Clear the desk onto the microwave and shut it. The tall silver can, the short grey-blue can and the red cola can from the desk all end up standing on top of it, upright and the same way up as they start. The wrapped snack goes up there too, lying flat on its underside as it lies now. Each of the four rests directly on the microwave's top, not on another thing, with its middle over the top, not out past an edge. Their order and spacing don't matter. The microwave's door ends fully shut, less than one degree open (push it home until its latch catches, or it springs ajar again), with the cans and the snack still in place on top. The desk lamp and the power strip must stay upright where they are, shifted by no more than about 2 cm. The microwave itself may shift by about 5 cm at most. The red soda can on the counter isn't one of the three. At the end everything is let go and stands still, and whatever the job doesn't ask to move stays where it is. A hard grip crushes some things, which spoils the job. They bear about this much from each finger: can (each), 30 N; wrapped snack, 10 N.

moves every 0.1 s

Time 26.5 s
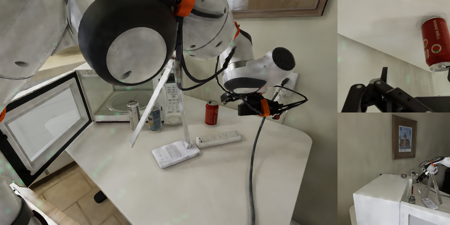C530 R565593426497572569400500496088e476501321

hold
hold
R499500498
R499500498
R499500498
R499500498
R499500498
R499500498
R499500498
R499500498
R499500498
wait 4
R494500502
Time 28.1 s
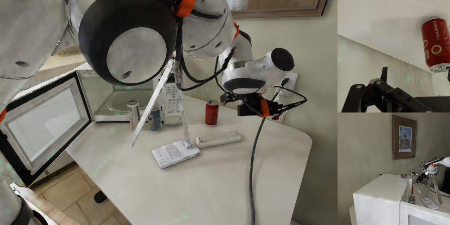C530 R565594426497572569400500496088e476501321

R489502505502500500500
R475509513504498500500
R462515522507497500500
R453522531509496501500
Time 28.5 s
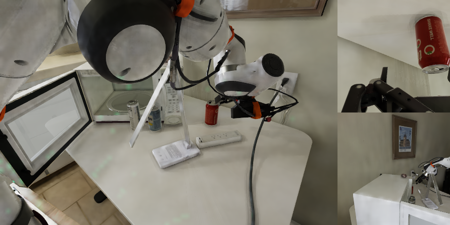C530 R558597430496570572400500494088e476501321

R450527537509496501500
R463529537508497501500
R476529537507499501500
R491525532505500500500
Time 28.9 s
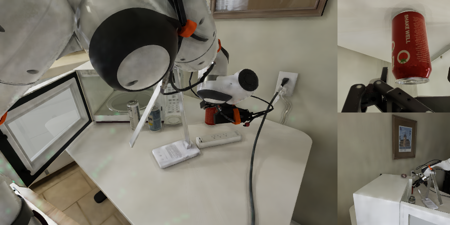C530 R544606440493566575400500490088e477504323

R499522530504501500500
R506515528504501500500
R509511526504501500500
R512508522504501500500
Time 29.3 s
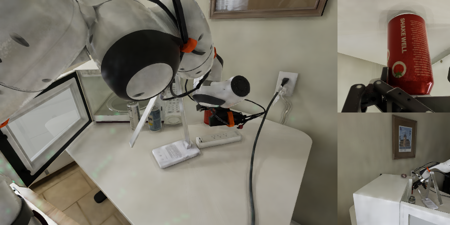C530 R542611445492566575401499490088e477508326

R512507518503501500500
R512505514503501500500
R512504512
R511503510502501499477
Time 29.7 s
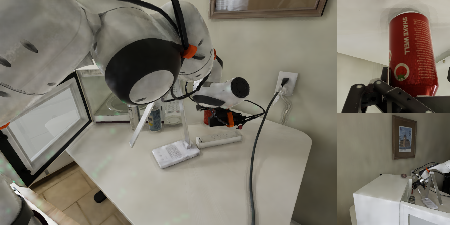C530 R542611446492565576400499490086e478510327

R510502510502501499477
R510502510502501499481
R509502510502501500491
R509502508
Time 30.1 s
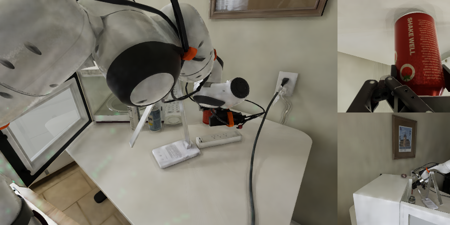C530 R543612448493564576400500491066e478511328

R508502506
R505502503
R503502501
hold
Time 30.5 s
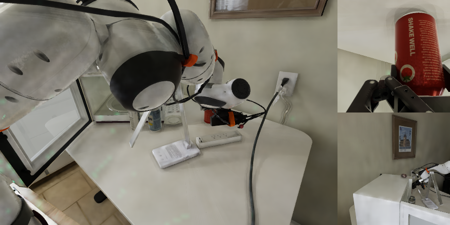C530 R545612449494563577400501491066e478514328

R499502498
R498501498
R497495498
R497488498
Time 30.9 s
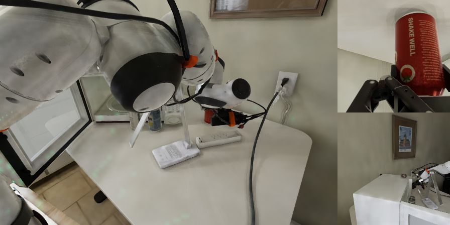C530 R546612449494563577400500492066e478514328

R496469503
R494449508
R492433515
R489423519499500500500
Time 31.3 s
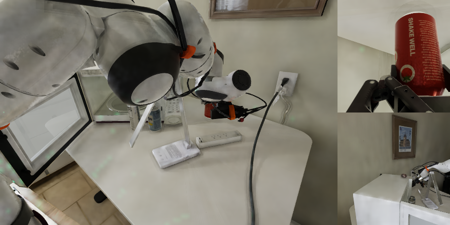C530 R546602453495562578400500493066e477510329

R488435516
R487450510
R489472501
R491487493497499501500
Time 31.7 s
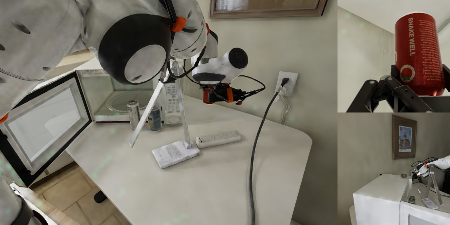C530 R545588459496562579400501494066e473504331

R493495490497499501500
R493496489497499501500
R493495490497499501500
R492494491
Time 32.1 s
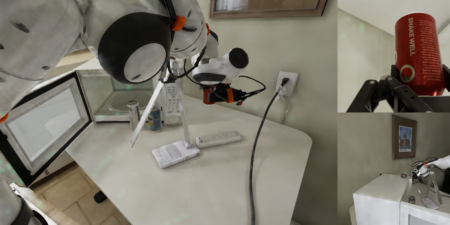C530 R545588459495562578400500494066e473503331

R493493492
R494493494
R495495496
R497498498
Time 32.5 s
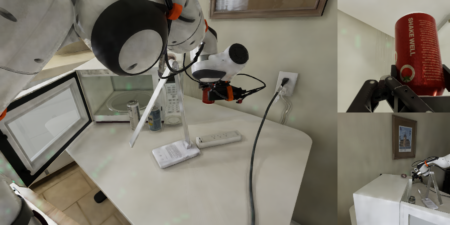C530 R543586457495564577400500493066e472500330

hold
hold
R501501501
R502500502
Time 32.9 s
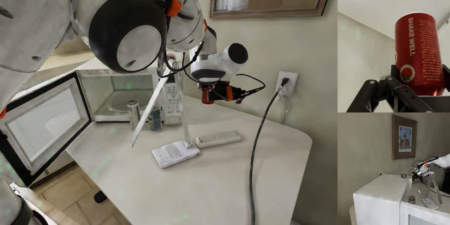C530 R542587456494564576400500493066e472499330

R502500502
R502500502
R502500502
R502500502
R502500502
R502500502
R502500502
R502500502
R502500502
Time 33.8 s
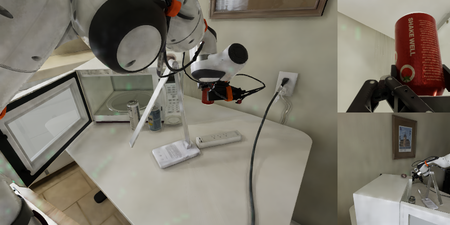C530 R543587456494564576400500493066e472499330

R502500502
R502500502
R501495505
R500489509
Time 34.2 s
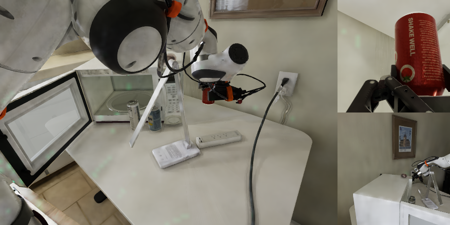C530 R543586457495564577400500493066e472500331

R496473517501502500500
R492459523
R486441531500504501500
R482426534499506501500
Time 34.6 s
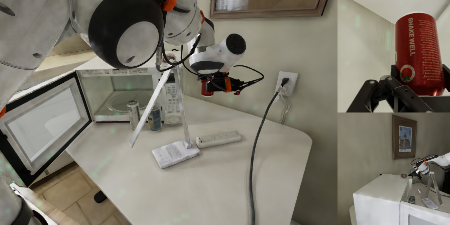C530 R542575464496561579400500495066e469497333

R477417534497507501500
R476415532496507500500
R474417529495508500500
R473421527495508500500
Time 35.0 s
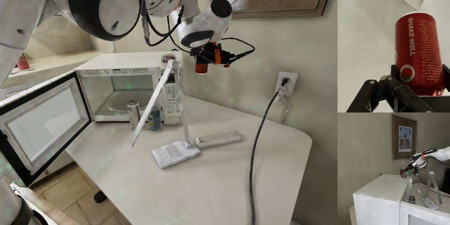C530 R535549477501560580400500501066e460489338

R467429527495508500500
R463436529496508501500
R453451530496508501500
R446463532496507501500
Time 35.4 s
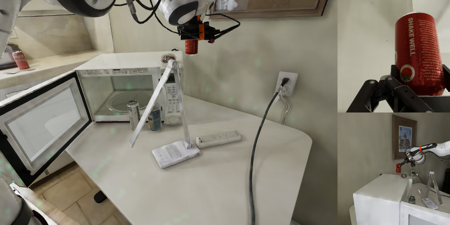C530 R522529488504561579400500506066e451483343

R439480533496508500500
R435492534497508499500
R443506528498508499500
R451518520498508499500
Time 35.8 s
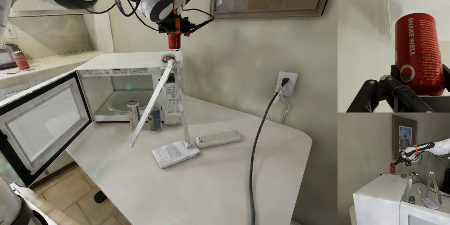C530 R501526501506562578400499509066e442481349

R470524507498507499500
R485526499498506498500
R497521494499505498500
R503517493499505498500
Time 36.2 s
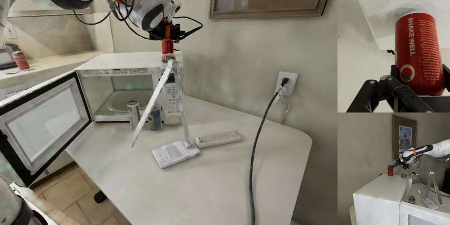C530 R494533504508563577401499512066e439481351

R504511493499504499500
R503506494499504499500
R502502495500503499523
R502502495500503499523
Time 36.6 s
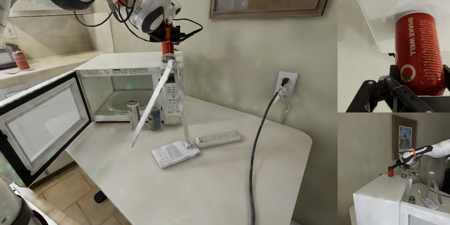C530 R494534504509563577401499512073e439481351

R501498490500503499520
R500494485499503499510
R497486471498504499500
R495477457497504499500
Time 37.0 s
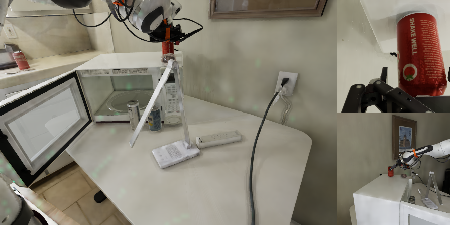C530 R495533502510563577401499514089e438480350

R492480445494507499500
R489486438491509499500
R481506432486511500500
R474524429483513500500
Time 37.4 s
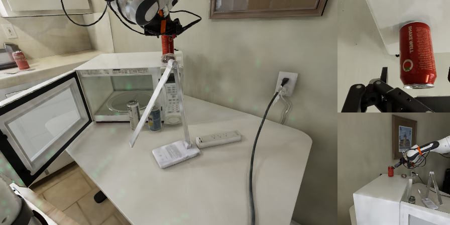C530 R494529489517568571402502521089e432470342

R460536424481512502500
R449540420481511503500
R441536416482510505500
R437531412483509505500
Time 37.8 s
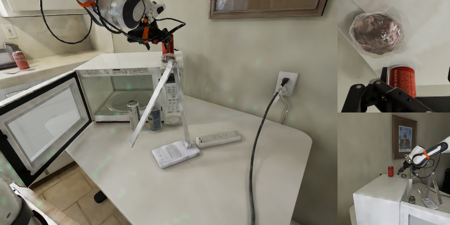C530 R480541472521580556404504529089e422462333

R436528411484508506500
R437528410485507506500
R441534416486507506500
R445540423486507506500
